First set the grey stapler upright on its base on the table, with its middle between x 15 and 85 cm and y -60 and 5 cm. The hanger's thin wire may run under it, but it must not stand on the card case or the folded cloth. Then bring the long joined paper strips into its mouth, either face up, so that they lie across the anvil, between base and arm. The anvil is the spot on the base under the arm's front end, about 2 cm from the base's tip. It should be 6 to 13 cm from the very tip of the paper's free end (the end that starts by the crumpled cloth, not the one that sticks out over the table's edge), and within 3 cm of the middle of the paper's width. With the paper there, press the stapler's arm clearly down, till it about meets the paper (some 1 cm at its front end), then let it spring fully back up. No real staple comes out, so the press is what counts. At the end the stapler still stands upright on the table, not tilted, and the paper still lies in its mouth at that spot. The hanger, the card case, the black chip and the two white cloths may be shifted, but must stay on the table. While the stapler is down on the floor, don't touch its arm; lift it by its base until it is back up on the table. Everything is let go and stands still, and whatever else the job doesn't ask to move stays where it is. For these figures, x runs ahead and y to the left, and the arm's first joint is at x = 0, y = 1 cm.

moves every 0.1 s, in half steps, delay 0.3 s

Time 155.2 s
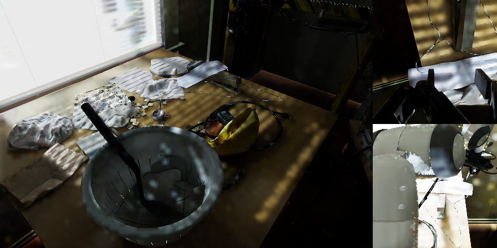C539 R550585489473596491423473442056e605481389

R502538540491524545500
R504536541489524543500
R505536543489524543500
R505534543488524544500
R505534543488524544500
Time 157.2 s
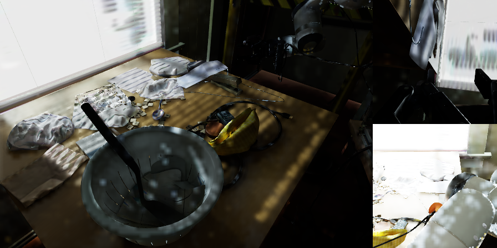C539 R558609513402515512485401501056e635518416

R495534512501502507500
R498530510501502507500
R498528507
R498526504
R498524504
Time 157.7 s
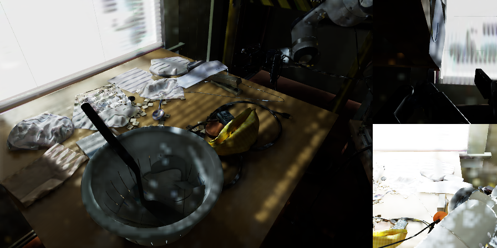C539 R557617514402511514489401502056e636529417

R498524504
R498524504
R497518503
R498514501
R498508501
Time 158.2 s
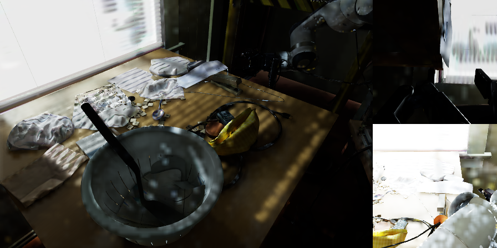C539 R557621514402510515490401502056e636534417

R498504501
R498504501
R497504500
R497506500
R500504500
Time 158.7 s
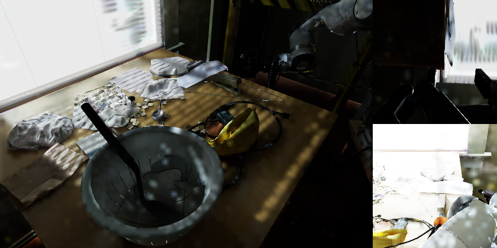C539 R557622514402510515490400501056e636536417

hold
hold
hold
hold
hold
